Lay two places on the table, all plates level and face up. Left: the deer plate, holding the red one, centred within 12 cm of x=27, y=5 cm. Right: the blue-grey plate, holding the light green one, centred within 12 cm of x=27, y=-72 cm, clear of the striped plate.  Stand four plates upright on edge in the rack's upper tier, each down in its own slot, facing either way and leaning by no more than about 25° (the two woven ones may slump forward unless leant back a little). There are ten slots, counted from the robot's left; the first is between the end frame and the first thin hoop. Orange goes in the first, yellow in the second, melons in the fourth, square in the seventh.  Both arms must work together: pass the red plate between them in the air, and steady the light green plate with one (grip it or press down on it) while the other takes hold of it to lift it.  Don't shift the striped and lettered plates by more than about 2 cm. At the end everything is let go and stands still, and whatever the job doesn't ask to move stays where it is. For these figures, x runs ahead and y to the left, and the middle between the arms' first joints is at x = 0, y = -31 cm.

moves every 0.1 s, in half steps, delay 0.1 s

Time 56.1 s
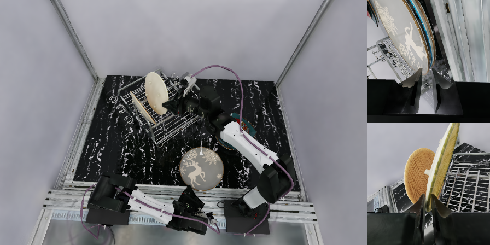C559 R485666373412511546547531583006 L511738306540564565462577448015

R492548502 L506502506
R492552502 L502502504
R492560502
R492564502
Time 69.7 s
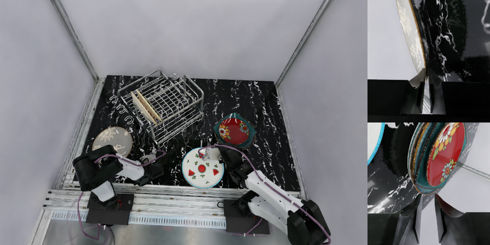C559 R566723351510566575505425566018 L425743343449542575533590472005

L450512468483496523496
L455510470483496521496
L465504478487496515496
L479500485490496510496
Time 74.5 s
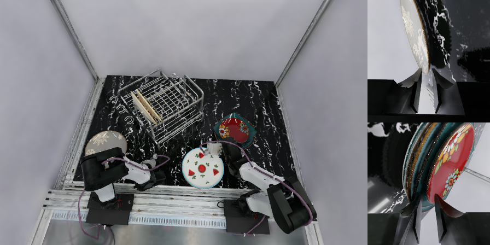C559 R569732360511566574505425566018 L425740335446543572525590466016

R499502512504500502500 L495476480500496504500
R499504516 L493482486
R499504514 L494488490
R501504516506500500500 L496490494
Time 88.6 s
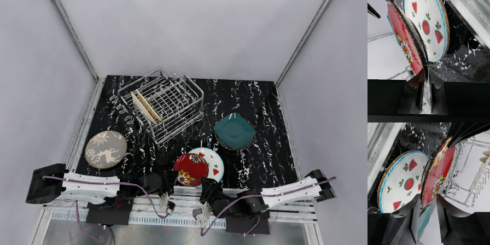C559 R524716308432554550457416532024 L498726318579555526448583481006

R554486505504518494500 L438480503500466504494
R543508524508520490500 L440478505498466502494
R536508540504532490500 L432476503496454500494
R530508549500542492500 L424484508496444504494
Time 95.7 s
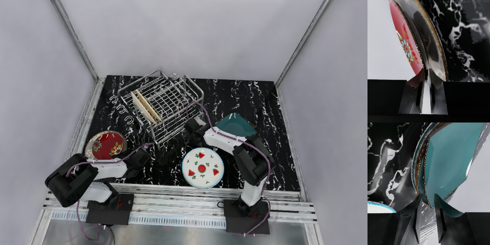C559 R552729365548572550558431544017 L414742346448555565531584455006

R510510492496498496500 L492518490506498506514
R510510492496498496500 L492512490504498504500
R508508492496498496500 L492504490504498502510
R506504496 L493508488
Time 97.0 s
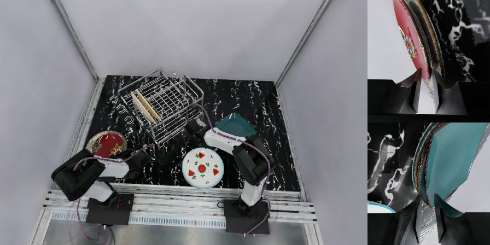C559 R553730364549572549556431546017 L413744345444550566529586459017

L502506496
L502506498
L502506498
L502506498
L502506498
L502504498
L502504498
L502504498
L500504498
L500504498
R504508502 L511492483
R508514506 L523482471
R508512506 L523480473
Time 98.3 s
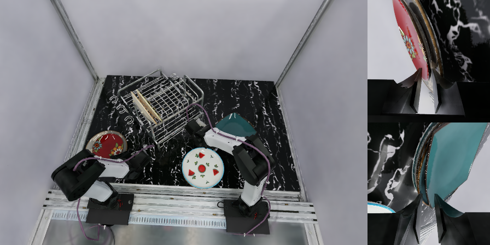C559 R553731364549572549556431546017 L414744344445550567529586458016

R506510508 L517472477
R502510510 L509466482502492498500
R502510508500496498500 L511458485504494498500
R502510508 L514458489506494500500
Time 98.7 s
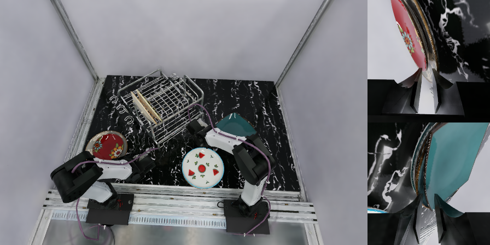C559 R555732364549572549556431545017 L417742340447553566528585455016

R502508506 L508460492506494500500
R500506506 L506464494506494502500
R504506508506498492500 L502472498506496500500
R506506508509500488500 L502476504506496500500
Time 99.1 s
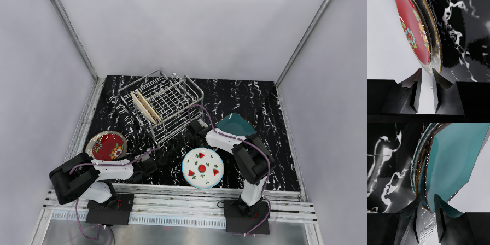C559 R555733365549572549556431546017 L418738338446553565528585455016

R508506510513500481500 L504480506508498498500
R511504512515500477500 L506482510508498500500
R508502508513500481500 L506484510508498498500
R500500504509498488500 L507484512508498498500
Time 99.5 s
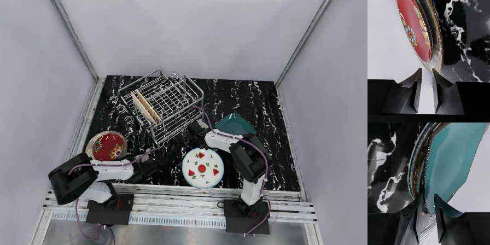C559 R557734366554567552551426543017 L418738337445553565529585455016

R498498502508498494500 L507484512508500500500
R498500502506500496500 L504488510506500500500
R496500500504500496484 L500490506
R498500500504500496484 L498492504
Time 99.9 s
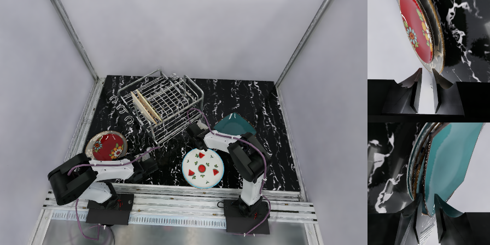C559 R557734366555564553549424542013 L419737338446553566530585457016

R498498502504500496491 L498494504
R498496502506500498493 L498496504
R498496504506502498492 L498498502
R498494502506502498493
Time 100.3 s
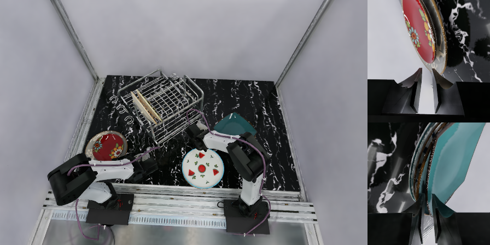C559 R556735366555564553548423542009 L419736338446551566529586458016

R498494504
R500494504
R500494504
R500494504
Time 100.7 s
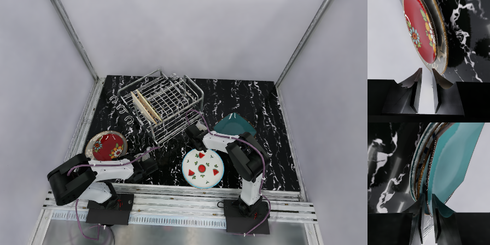C559 R556735366556563554547422542008 L419735339446551567529586458016

R500494504
R500496502
R500496502
hold
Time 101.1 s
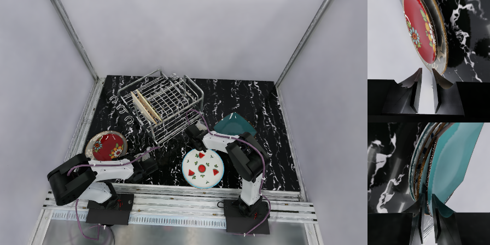C559 R556735366556562554547422541008 L419735339446551567530586458016

hold
hold
R498482500502498494493
R496468496503498488493
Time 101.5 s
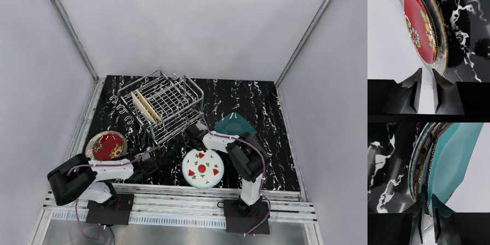C559 R556734366556562554548422540008 L419735339446551567530586458016

R492460490507498482493
R487458485509498478493
R481466473507498476494
R479474469505500476495
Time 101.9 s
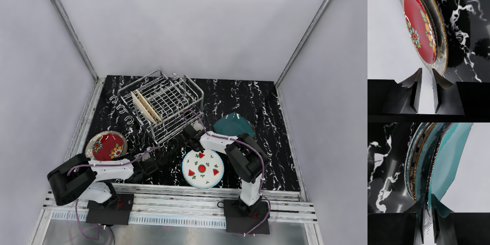C559 R553730365559557558543418537006 L419735339446551567530586458016

R487482473503500480496
R493480476503500482496
R501476480503500482496
R497478482501498484496
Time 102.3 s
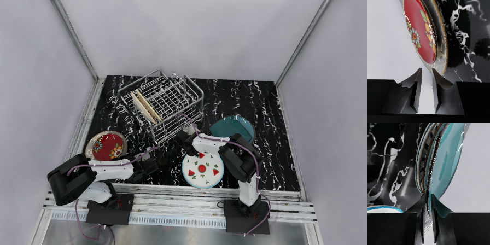C559 R548730361560554558542416535005 L419735339446551567530586458016

R497480482499496482496
R497486482495496486496
R495490482492496490496
R493496482490496494496
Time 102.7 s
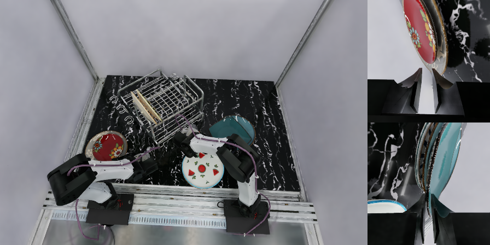C559 R547729360562553558541415533005 L419736339446551567529586458016

R493500482488496495496
R493500484488494495522
R495502486488494495522
R497502488488494495519
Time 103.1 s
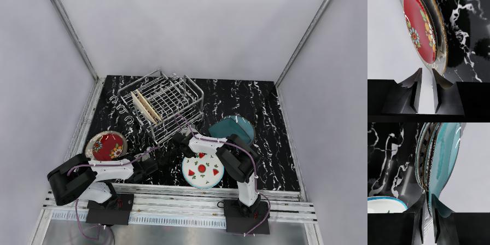C559 R546729359562552558541415533016 L419736339446551567529586458016

R499504488488496495500
R502504490488496495500
R502504490488496495500
R502506490490496496500
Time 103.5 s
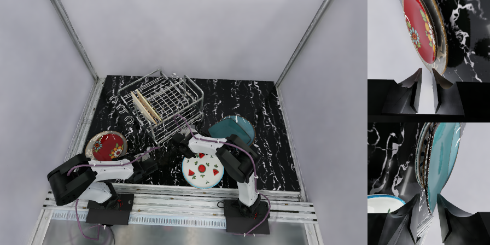C559 R546728359562552558541415533026 L419736339446551567529586458016

R500506492490496496500
R500506494492496498500
R502506494492498498500
R502508494
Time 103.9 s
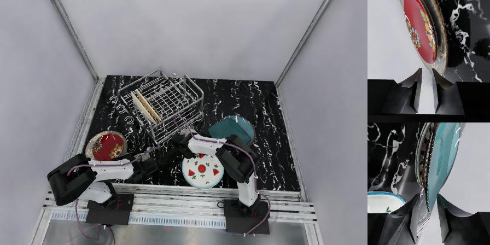C559 R546728358562552558538415536026 L419736339446551567529586458016

R502506496
R502506496
R502504498
hold
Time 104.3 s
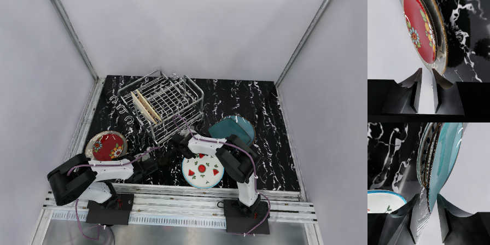C559 R546728358562554557538416538026 L419736339446551567529586458016

hold
hold
R495502512508492504500
R489504527516486507500
R482504541525478511500
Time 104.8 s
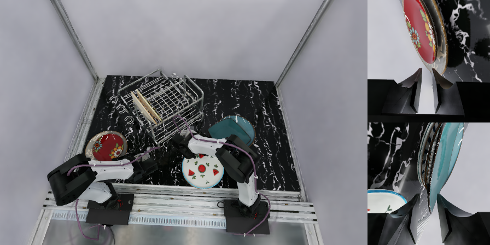C559 R546730358562554557537416539026 L419736339446551567529586458016

R473490557533474516500
R463478568539474520500
R459476570539476526500
R459476562535482524500
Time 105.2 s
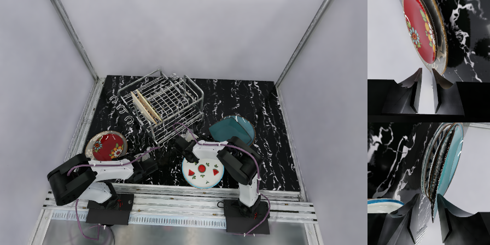C559 R546733361554551567532414539027 L419736339446551567529586458016

R467476556531486523494
R472476549529488523494
R478478543525490521495
R484482537521492521494
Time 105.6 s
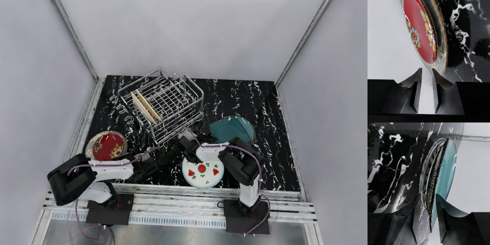C559 R544733366547546575532411534022 L419736339446551567529586458016

R490486535517494519495
R493488530515496519500
R491490524511496520500
R489488521511498518483
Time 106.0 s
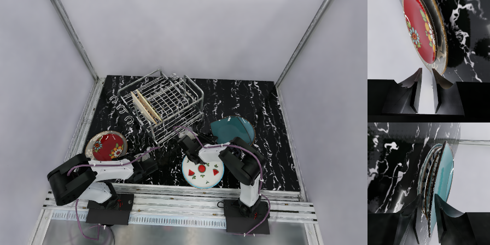C559 R545733368545543578532411531017 L419736339446551567529586458016

R487488517509498518483
R487490515507498518490
R486492511505496516495
R486490511505496514495
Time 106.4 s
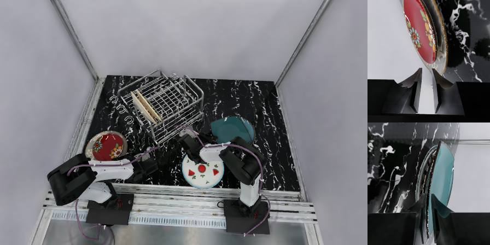C559 R545733370545542579534411529006 L419736339446551567529586458016

R486490509505496512495
R488492509504498510495
R488492507504498508495
R492494504
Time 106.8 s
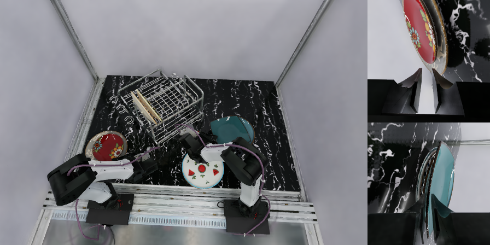C559 R545733370543543579538412528006 L419736339446551567529586458016

R494494502
R496496502
R496496502
R498496500
